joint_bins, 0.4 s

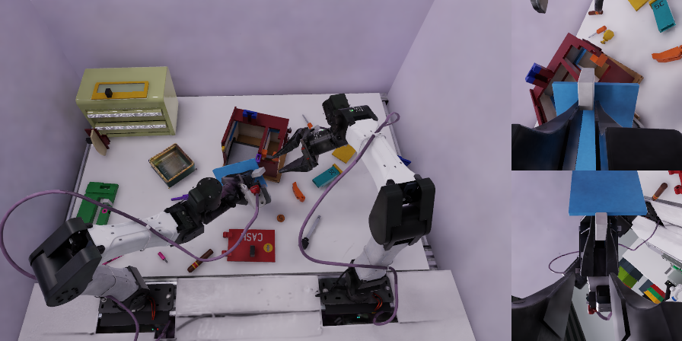R joints 10 98 87 -68 -59 52, 283 -94 256, -5 86 -51, -61 -43 -67, 38. L joints -55 80 38 31 -5 42, 281 -19 197, 64 -75 -18, -64 -39 -67, 13. Camera -156 -6 958, 51 -3 -86, -4 -100 1

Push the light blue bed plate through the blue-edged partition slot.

128 128 128 128 128 128 109 127 129 129 128 127 128 0
